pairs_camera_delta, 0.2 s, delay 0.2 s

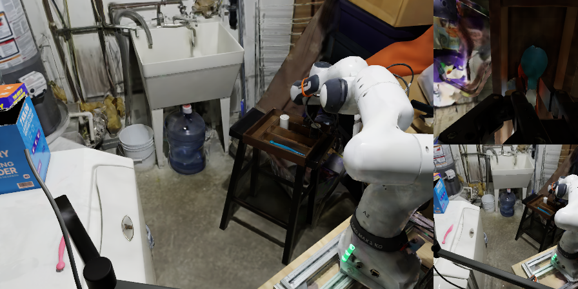R 440 -89 1641, 4 68 73, -57 61 -55, 21. Camera 756, 0 -78 -62

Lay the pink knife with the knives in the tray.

position x=+1 y=+1 z=-2 rotation rx=-0.2 ry=+0.3 rz=-0.1 grip=-1
